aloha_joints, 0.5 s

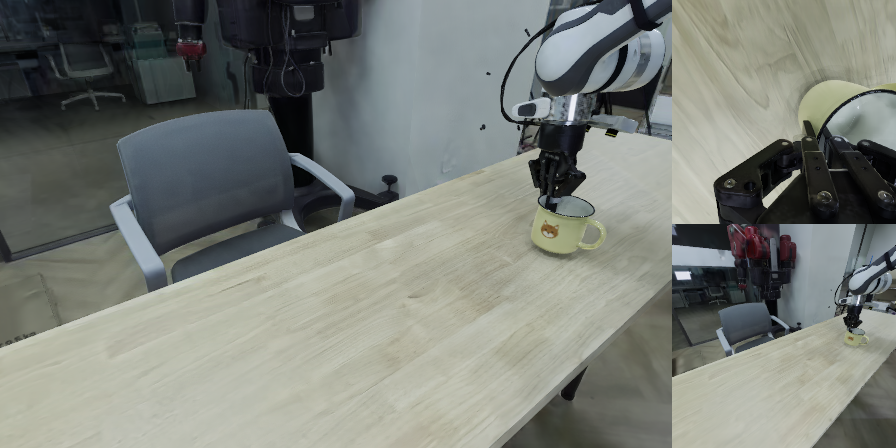R joints -43 57 16 -75 -16 122 -86, 593 -362 69, -13 8 -99, -88 45 15, 10. Camera 289 396 448, 69 -52 -50, -61 -79 -2
[-0.750, 0.999, 0.273, -1.317, -0.272, 2.134, -1.503, 0.11]

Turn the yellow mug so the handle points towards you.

[-0.728, 1.045, 0.257, -1.245, -0.273, 2.100, -1.475, 0.00]
